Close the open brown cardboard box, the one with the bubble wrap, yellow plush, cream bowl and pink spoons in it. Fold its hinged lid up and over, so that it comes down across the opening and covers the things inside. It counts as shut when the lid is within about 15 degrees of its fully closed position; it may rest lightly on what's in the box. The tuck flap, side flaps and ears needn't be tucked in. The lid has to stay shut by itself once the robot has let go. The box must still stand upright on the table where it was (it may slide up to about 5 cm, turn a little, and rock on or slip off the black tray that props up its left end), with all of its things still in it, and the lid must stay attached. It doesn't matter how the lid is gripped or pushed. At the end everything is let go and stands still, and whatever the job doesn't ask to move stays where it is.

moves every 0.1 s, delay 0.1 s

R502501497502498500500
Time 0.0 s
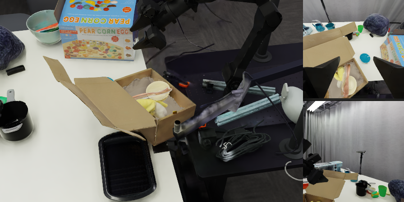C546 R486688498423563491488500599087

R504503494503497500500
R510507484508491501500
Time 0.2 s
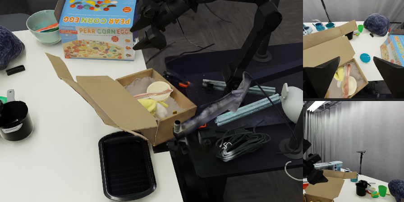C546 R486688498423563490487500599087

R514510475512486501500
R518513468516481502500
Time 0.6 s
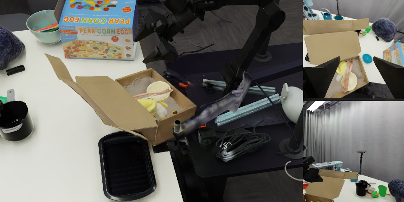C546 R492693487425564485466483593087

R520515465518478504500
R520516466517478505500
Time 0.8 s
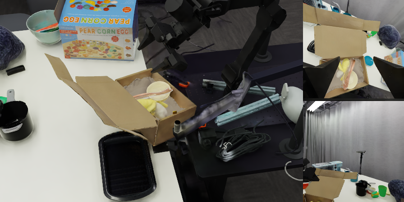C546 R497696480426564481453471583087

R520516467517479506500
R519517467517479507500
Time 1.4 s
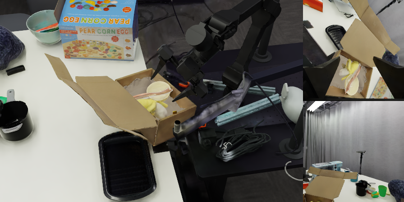C546 R509707460429564470430440540087

R513526478515484509500
R507520487510490506500
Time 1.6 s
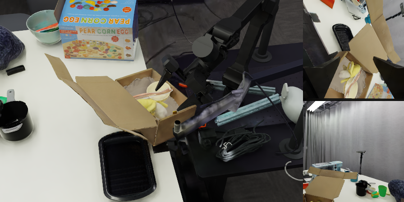C546 R512713454429562468431431520087

R504513493506495503500
R501505498
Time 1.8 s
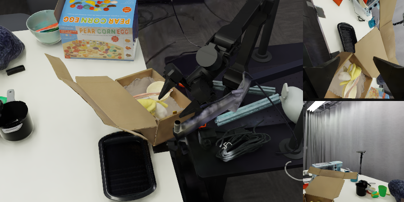C546 R513716452429562467432428514087

hold
hold
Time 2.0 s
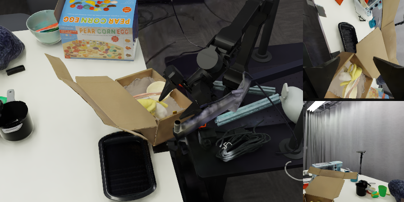C546 R513717452429562468432428513087

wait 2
R499501500
R499503499
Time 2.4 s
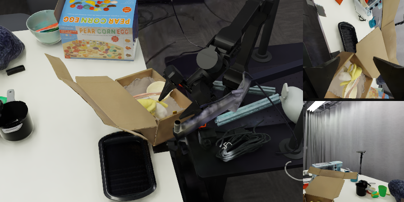C546 R513717452428562468432428513087

R497512500
R495518500500501500500
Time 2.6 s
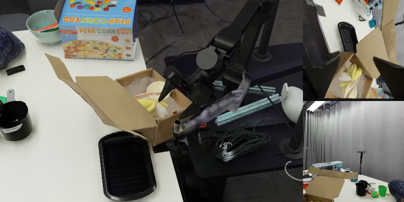C546 R513718452428562468432428513087

R493522504500503500500
R493522508500504500500
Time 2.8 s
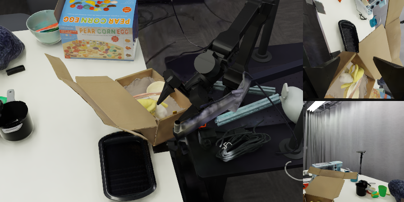C546 R512722452428562468432428514087

R494516513500505500500
R495510515500505500500
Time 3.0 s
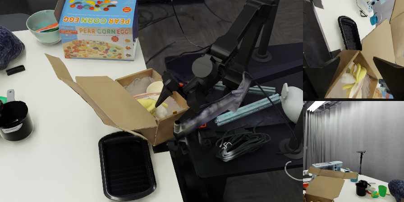C546 R510727455427562471433428516087

R496505516500504500500
R497503515500504500500
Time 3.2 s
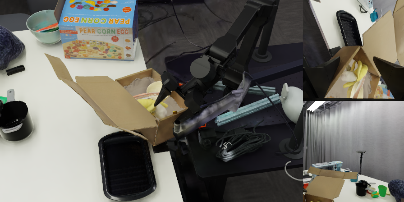C546 R510727457426562473433428518087

R497501514500504500500
R497501514500504500500
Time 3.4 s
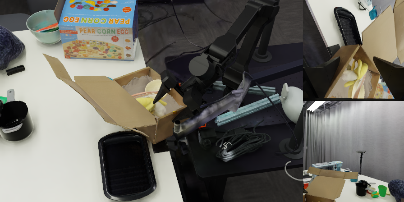C546 R509728460426562475434428520087

R497501514500504500500
R499501512500503500500
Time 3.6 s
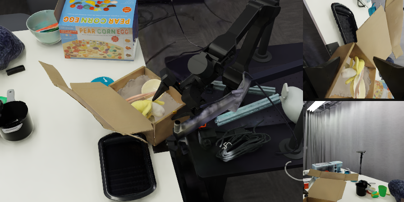C546 R508728463425562477434428522087

R499501508
R499500504
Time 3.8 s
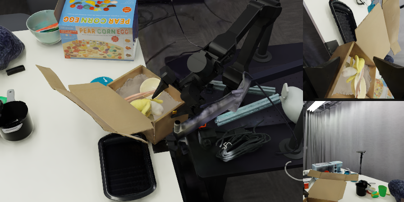C546 R508728465424562478435428523087

hold
hold
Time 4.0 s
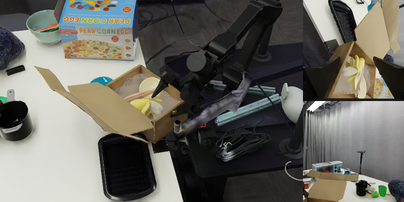C546 R508728466424562478435428523087

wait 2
R501497497500499501500
R502492493499497502500
R503480478497489508500
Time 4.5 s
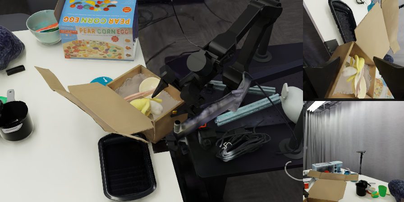C546 R508727465424561477435427522087

R503469466495483513500
R497464455493479518500
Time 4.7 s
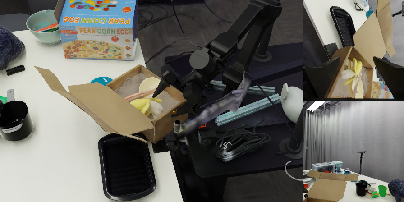C546 R508723460423556470438424519087

R491462450491479521500
R483466448491481524500
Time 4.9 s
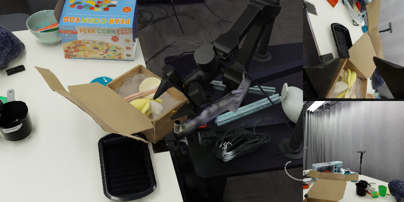C546 R507716451422544456446417515087

R478469448492483525500
R474476452493486524500
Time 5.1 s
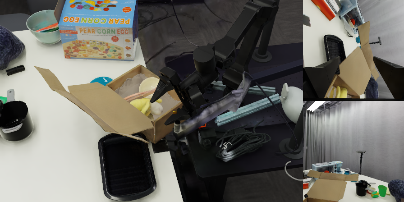C546 R502708437423523440462409514087

R473481455493489523500
R480489470496493515500
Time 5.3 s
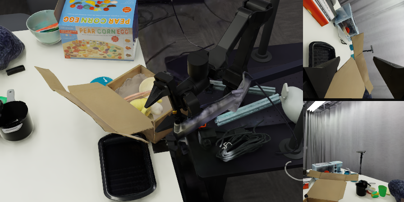C546 R498705430425512435472405515087

R488493482498496508500
R495497492499498503500
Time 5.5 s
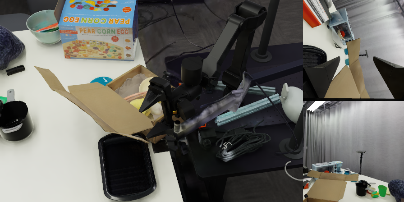C546 R494703424428503431480403516087

R498500497
hold
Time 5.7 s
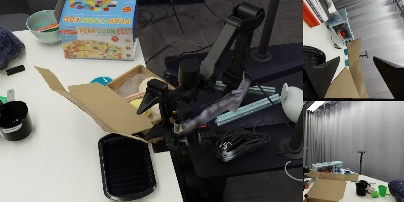C546 R493703424428502431481403517087

hold
hold
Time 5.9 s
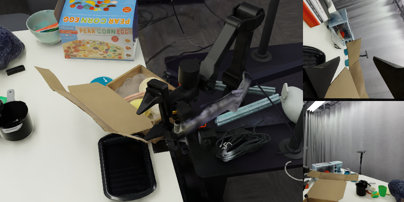C546 R493703424428502431481403517087

hold
R498499498
R496498496
R489497490
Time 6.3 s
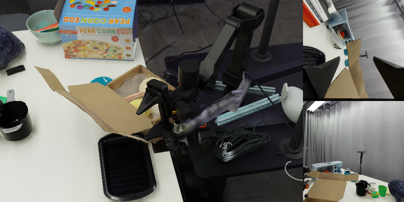C546 R493702423428501431481403517087

R483496484
R480493481500501500500
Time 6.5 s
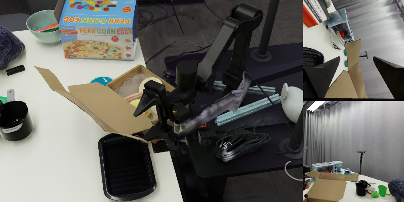C546 R489702420428501431481403517087

R479492481
R490484492499501502500
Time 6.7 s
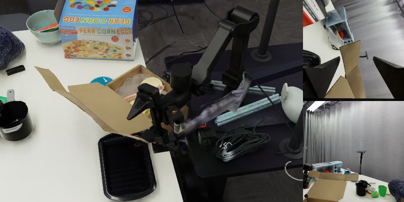C546 R485700416428502431481403517087

R501476503498501505500
R515472515497500509500
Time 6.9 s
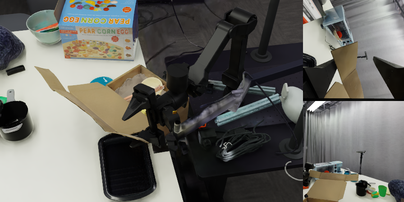C546 R485696416427499431484403518087

R525471522497500511500
R530474526497500512500
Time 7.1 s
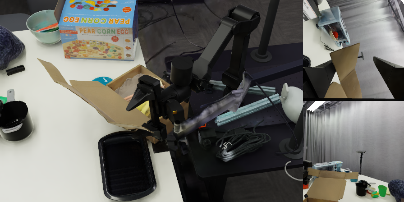C546 R488691419427493432490403520087

R531479526498500511500
R530485525499500510500
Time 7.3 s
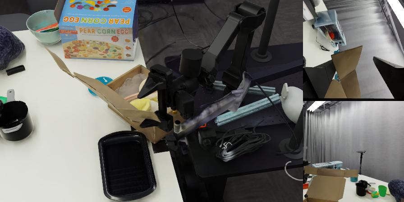C546 R495685425429484431500403522087

R528488523500500509500
R525493521501500508500
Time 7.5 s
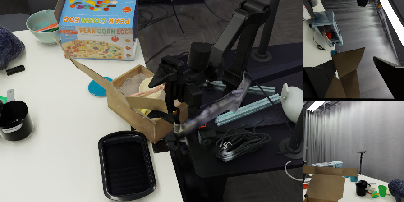C546 R501682430430480431506403523087

R523496519501500508500
R518503515503500504500
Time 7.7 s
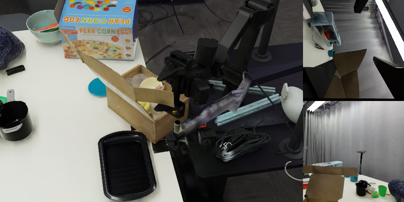C546 R506681434431476431511403522087

R515508511505500500500
R508514507509500494500
